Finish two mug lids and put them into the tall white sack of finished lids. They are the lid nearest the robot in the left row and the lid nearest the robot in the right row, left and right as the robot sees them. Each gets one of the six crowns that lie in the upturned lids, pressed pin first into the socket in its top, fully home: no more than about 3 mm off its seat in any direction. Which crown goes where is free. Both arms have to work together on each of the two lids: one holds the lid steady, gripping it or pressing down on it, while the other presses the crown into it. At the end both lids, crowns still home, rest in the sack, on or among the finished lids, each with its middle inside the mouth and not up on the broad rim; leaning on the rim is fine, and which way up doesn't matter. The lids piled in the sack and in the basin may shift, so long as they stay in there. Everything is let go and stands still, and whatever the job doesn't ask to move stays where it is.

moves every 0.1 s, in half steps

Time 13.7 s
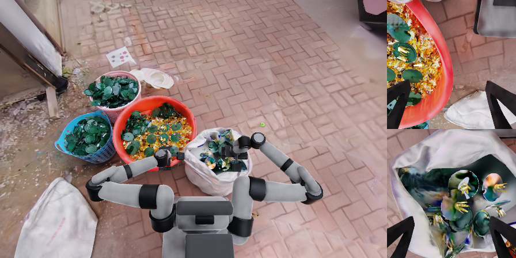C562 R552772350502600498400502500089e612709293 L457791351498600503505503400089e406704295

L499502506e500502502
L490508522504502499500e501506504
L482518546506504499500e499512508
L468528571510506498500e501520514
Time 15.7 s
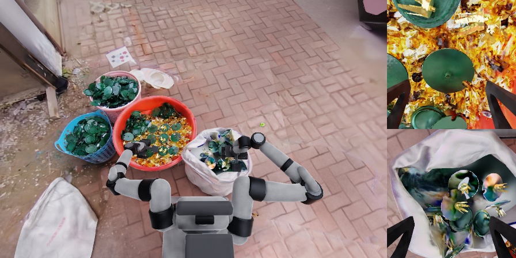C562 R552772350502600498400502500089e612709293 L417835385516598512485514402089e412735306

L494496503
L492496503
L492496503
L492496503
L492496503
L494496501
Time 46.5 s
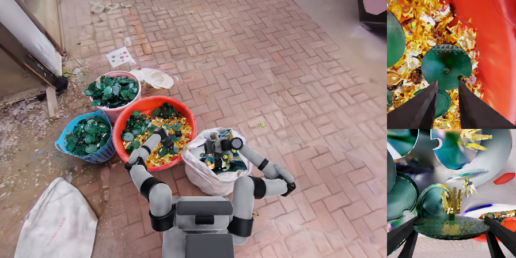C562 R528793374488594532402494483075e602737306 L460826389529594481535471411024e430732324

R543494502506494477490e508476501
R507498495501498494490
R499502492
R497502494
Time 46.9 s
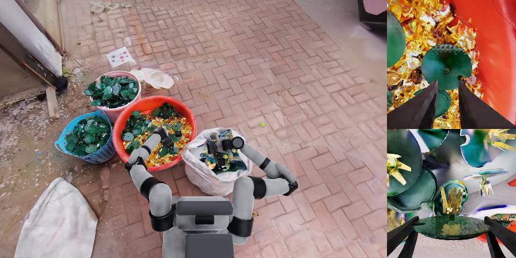C562 R532792374494594534402500482075e602734306 L460826389529594481535471411024e430732324

R499502494
R499502494
R499502496
hold
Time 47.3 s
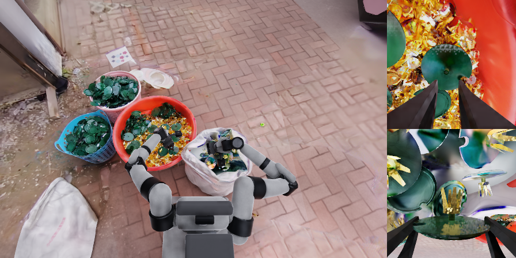C562 R531792374494594534402500481075e602734306 L460826389529594481535471411024e430732324

hold
R500510500
R498516500
R498522500
R496522501
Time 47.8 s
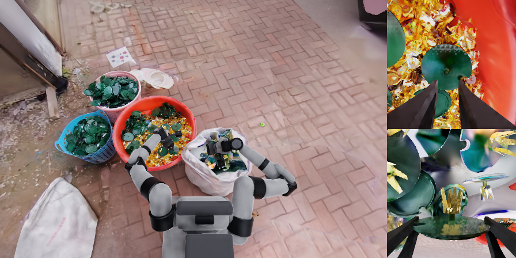C562 R531795374495594534402501481075e602736306 L460826389529594481535471411024e430732324

R498524500
R496524499
R496518499
R498512500
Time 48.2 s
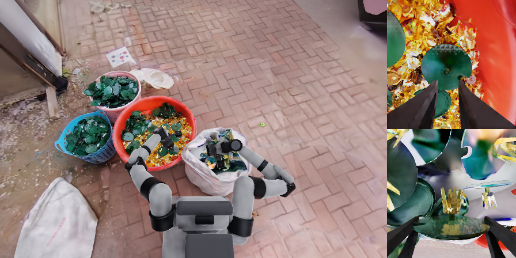C562 R531798374495594534402501481075e601738305 L460826389529594481535471411024e430732324

R498506502498500502515
R498504502498500502515
R498502500498500502511
hold
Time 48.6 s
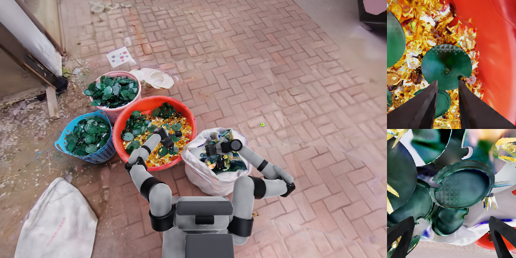C562 R532799374495594533402501481088e601739305 L460826389529594481535471411024e430732324

hold
hold
hold
hold
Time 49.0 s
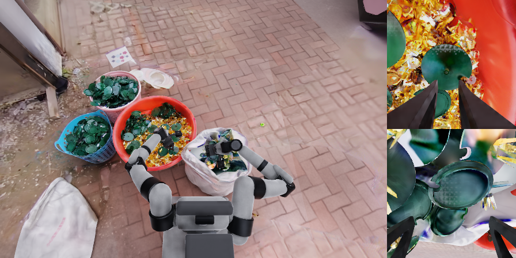C562 R531799374494594533402500481088e601738305 L460826389529594481535471411024e430732324

hold
R500468500
R500436500
R508414509
R508410511505500495500e512428512
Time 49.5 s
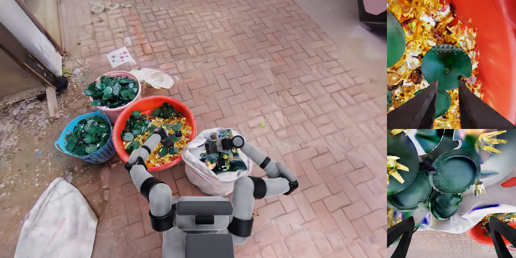C562 R530788373492595531402498481088e602732307 L460826389529594481535471411024e430732324

R508446509e507450507
R507480507
R504502499
R504502499
R504500499
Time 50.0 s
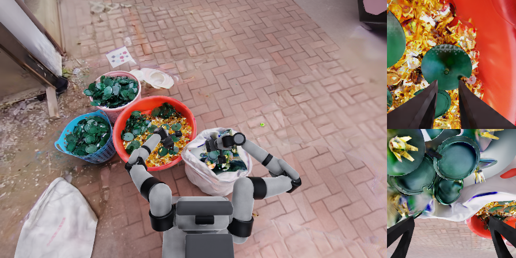C562 R531783374493594533402500480088e603727308 L460826389529594481535471411024e430732324

R504500499
hold
hold
hold
R489504496497502507500e500506500
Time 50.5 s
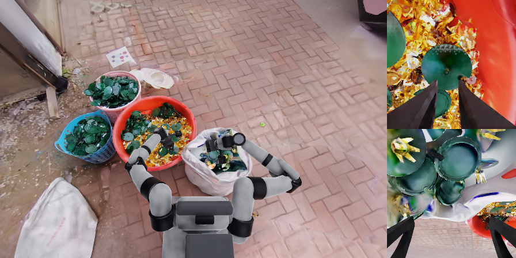C562 R531783374494594533402500481088e603727308 L460826389529594481535471411024e430732324

R454510484490504522500e496520501
R404514467478506547500e488544502
R359508453470510569500e480566502
R334492451461518585500e471586497
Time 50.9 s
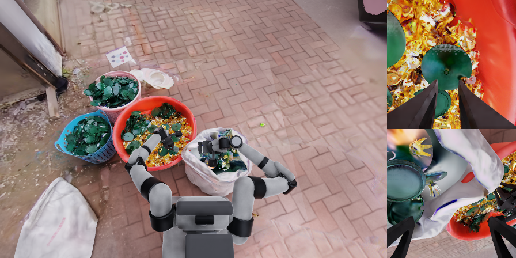C562 R510785367462591519407463491088e600736307 L460826389529594481535471411024e430732324

R326468459455526596500e462598491
R331440476450534607500e454608482
R358424502445546608500e446610469
R394420532440554605500e437610459
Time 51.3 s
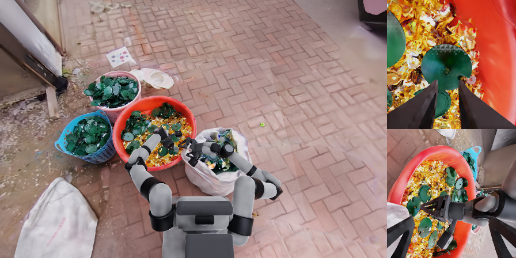C562 R478772363412546511460415535088e591757303 L460826389529594481535471411024e430732324

R433428557439562601500e430604450
R474454578435568591500e424596441
R505488582433570579500e421584437
R527520580435568567500e421570437
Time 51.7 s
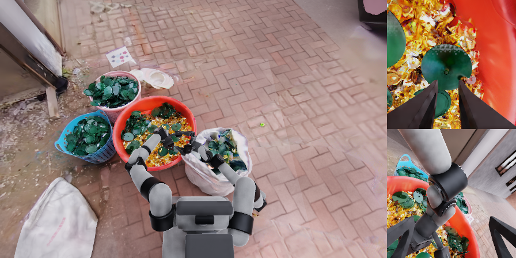C562 R474764378412501547536440571088e577775292 L460826389529594481535471411024e430732324

R536548565439562554500e426556438
R540564550443554543500e433544445
R536566532453544531500e443532454
R530556519465534521500e457520465
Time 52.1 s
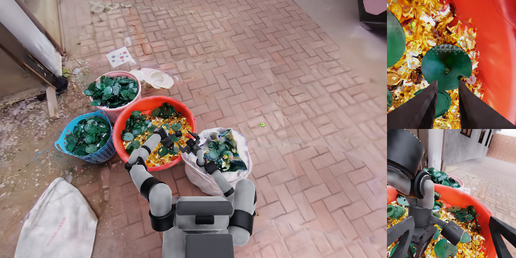C562 R481776386433502574572481566088e565783281 L460826389529594481535471411024e430732324

R518536511478520512500e474512478
R509516506491510506500e488504492
R507504507
R505504505
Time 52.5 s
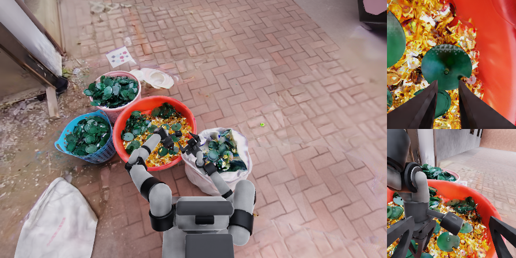C562 R482779387437505577577488563088e562784279 L460826389529594481535471411024e430732324

R503504506
R503502506
R503502506
R503500504
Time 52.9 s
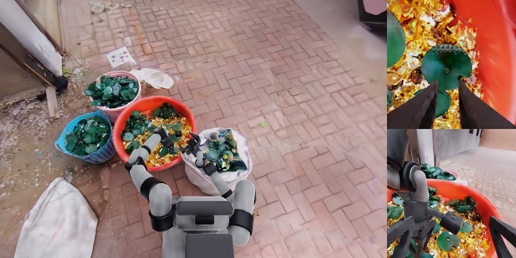C562 R482780387437505578577488563088e562784279 L460826389529594481535471411024e431732325

R503500504
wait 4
L504520499498502500500
L508540499496502503500
L515544491
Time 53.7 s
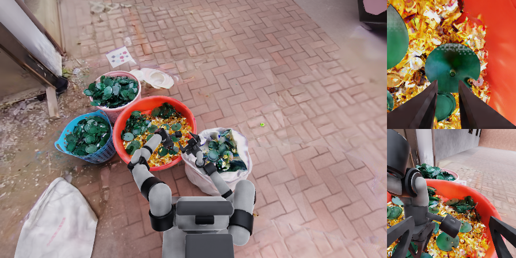C562 R482780387438505578577488562088e562784279 L460831389527594481536472411024e433734326

L522536488
L513520496
L504512501
L502506502
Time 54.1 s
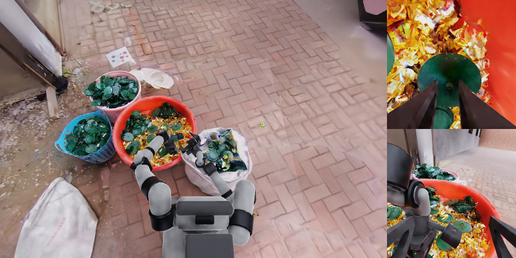C562 R482780387438505578577488562088e562784279 L462835388528594480535471411024e435737326

L504504497
L504504497500502500481
L504504497500502500481
L502504498500502500492
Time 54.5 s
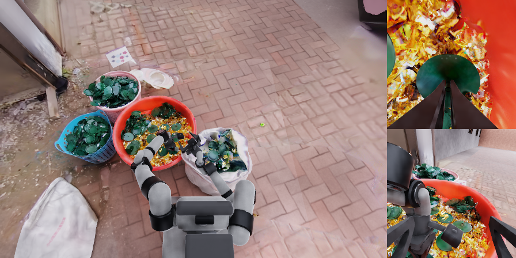C562 R482780387438505578577488562088e562784279 L462835388528594480535470411006e436737326

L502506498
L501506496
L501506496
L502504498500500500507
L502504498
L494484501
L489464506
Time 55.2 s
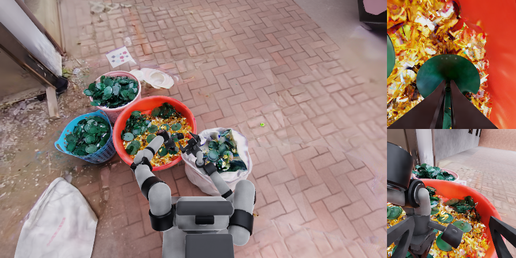C562 R482780387438505578577488562088e562784279 L462834388528594480535471411006e435736326

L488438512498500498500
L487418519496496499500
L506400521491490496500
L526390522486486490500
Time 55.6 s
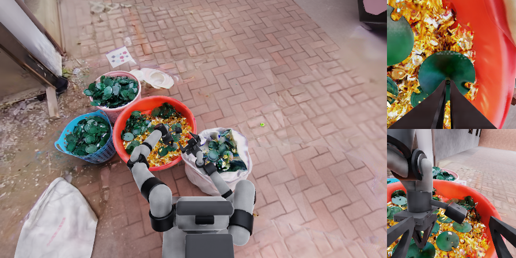C562 R482780387438505578577488562088e562784279 L460819391530592477539466415004e434728327

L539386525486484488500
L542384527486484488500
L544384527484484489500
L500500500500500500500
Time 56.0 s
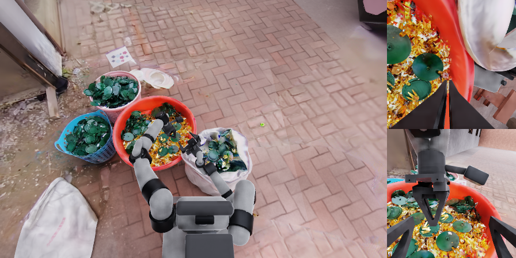C562 R482780387438505578577488562088e562784279 L467799397538589473545457422002e437720331

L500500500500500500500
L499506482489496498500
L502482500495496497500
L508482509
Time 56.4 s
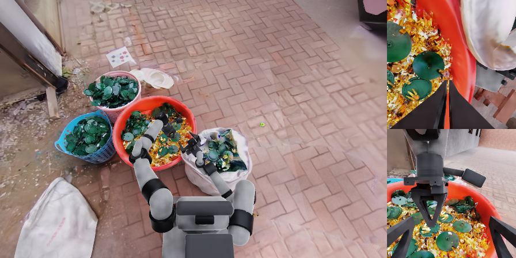C562 R482780387438505578577488562088e562784279 L465801395537588471546455424002e437720331

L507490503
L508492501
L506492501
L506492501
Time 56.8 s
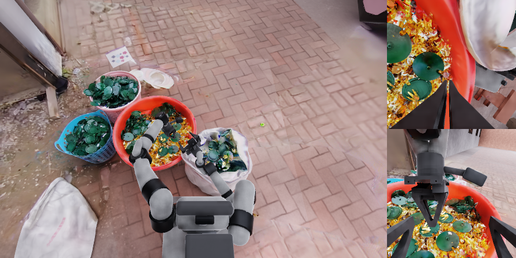C562 R482780387438505578577488562088e562784279 L466801395538588471546455423002e437720331

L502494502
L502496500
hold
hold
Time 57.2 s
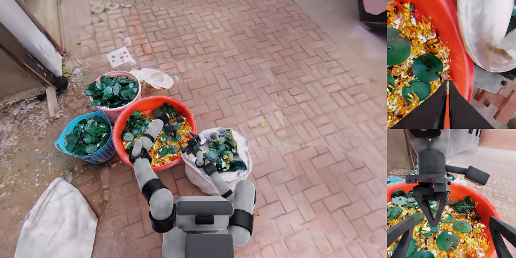C562 R482780387438505578577488562088e562784279 L467800395538588471545455423002e437720331

hold
hold
L489524498506504501522
L479546496512508500522
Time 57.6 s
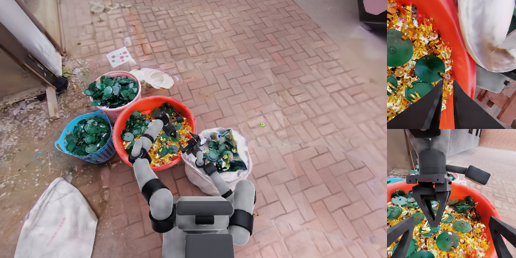C562 R482780387438505578577488562088e562784279 L467800396538588472544457421012e437720330

L467566488514510499512
L462574483512508500500
L467566488513508502500
L476556490512508500500
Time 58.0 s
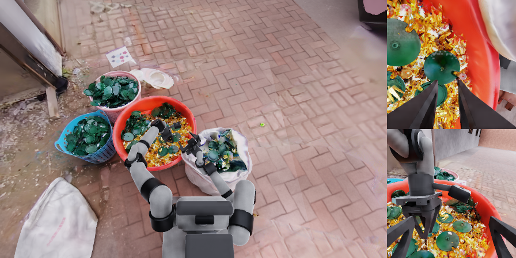C562 R482780387438505578577488562088e562784279 L461813394537590480537465414023e431726326

L484542491508506501500
L486536492506504501500
L491532496507504503500
L493532495
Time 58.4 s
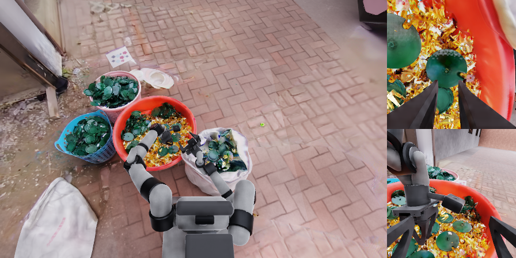C562 R482780387438505578577488562088e562784279 L460819393537591483534469411023e430729325

L495522495
L497520496
L496518499
L497522496
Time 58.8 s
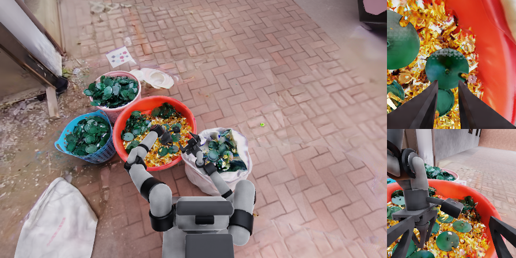C562 R482780387438505578577488562088e562784279 L460822393537591483534469411023e430730325

L497520496
L497518496
L498518498
L498518498
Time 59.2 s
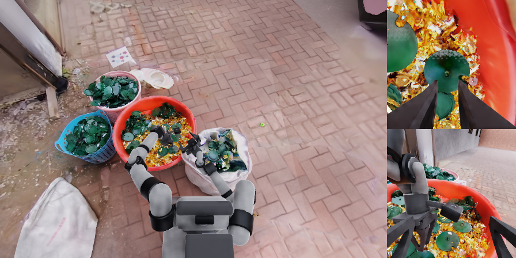C562 R482780387438505578577488562088e562784279 L460824392537591483534469411023e431731325

L498514498
L496510499
L494508499
L494508499
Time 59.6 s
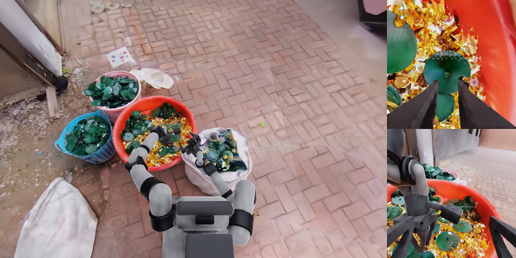C562 R482780387438505578577488562088e562784279 L460824392537591483534470411023e431732325

L496506499
L498504500
hold
hold
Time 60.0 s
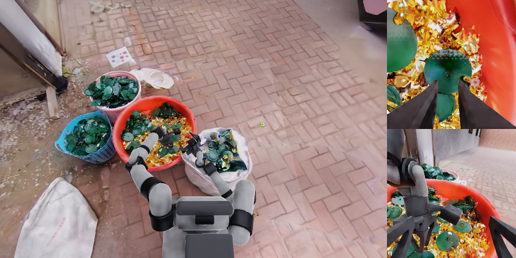C562 R482780387438505578577488562088e562784279 L460825392536592483535470411023e431732325

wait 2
L499516496
L501528492
L500524490
L502522491
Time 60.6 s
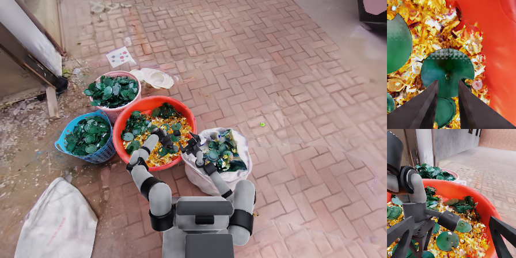C562 R482780387438505578577488562088e562784279 L460829391536592483535470411023e432734325

L501520496
L503520495
L503514493
L504508497
